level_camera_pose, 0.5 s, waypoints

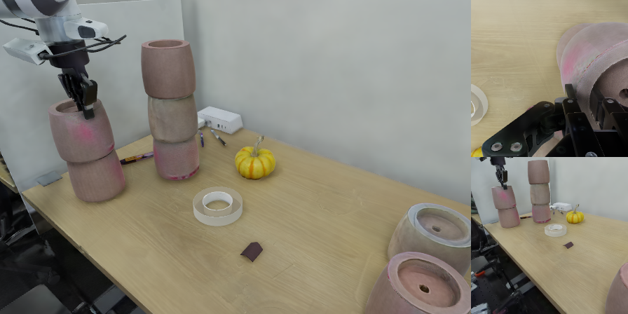R -362 296 687, 1 100 0, -78 1 63, 20. Camera 556, 0 52 85, 100 0 0
R410574422501600500422501563020

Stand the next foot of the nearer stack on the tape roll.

R410568421500600500422499563000
